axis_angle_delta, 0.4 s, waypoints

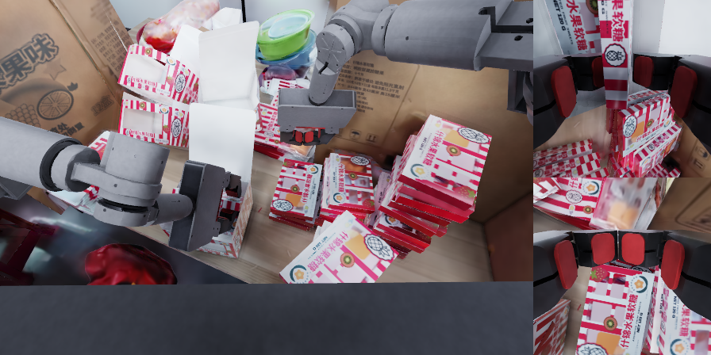R 720 -119 181, 40 -3 -92, -8 -100 0, 1. L 522 106 134, 52 -19 -83, 79 -25 55, 4. Base. Head 0 54. Camera 137 0 801, 58 1 -82, -1 -100 -1

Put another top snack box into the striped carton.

right position: 0.0 0.0 0.0; rotation: -0.71 0.60 -0.36 0.1; gripper: 0.0
left position: 0.2 0.4 -0.8; rotation: -0.45 -0.84 0.32 0.7; gripper: 0.0
head: 0.0 -0.1
